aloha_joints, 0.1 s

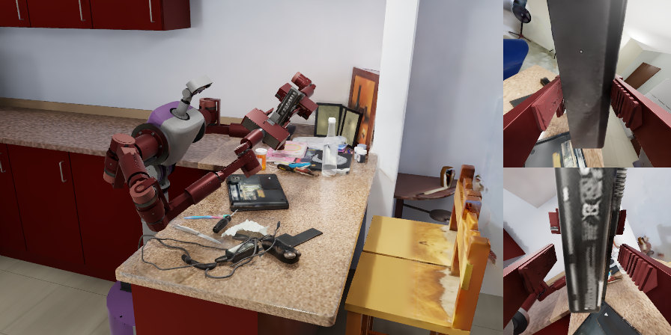R joints 9 48 33 -104 146 29 -26, 500 -40 360, 14 98 14, 85 -5 -53, 72. L joints -26 81 -47 -71 -119 62 2, 523 -24 389, -9 -99 -10, -84 3 54, 51. Camera 983 -1678 778, -32 88 -34, 94 34 0
[-0.453, 1.407, -0.818, -1.248, -2.070, 1.076, 0.036, 0.55, 0.161, 0.830, 0.584, -1.814, 2.542, 0.506, -0.452, 0.78]

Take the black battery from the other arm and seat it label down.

[-0.455, 1.407, -0.823, -1.248, -2.072, 1.074, 0.036, 0.10, 0.160, 0.828, 0.584, -1.815, 2.543, 0.508, -0.452, 0.78]
